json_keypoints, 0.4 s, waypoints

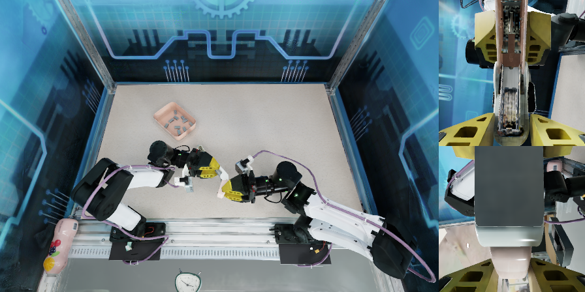R 79 -16 242, -16 99 0, -12 -2 -99, 22. L 159 12 231, -31 -95 7, -12 -3 -99, 27. Camera -169 -1 944, 50 1 -86, 1 -100 0
{"right": {"points": [98.2, -134.6, 242.1, 81.5, -15.7, 262.6, 76.6, -16.6, 221.1]}, "left": {"points": [196.7, 125.6, 223.0, 156.5, 11.1, 208.0, 162.3, 12.6, 254.5]}}

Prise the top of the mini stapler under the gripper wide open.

{"right": {"points": [98.8, -133.3, 244.5, 80.4, -14.7, 261.9, 76.0, -15.6, 226.1]}, "left": {"points": [199.3, 123.3, 226.5, 157.8, 10.3, 224.5, 160.1, 10.9, 244.4]}}
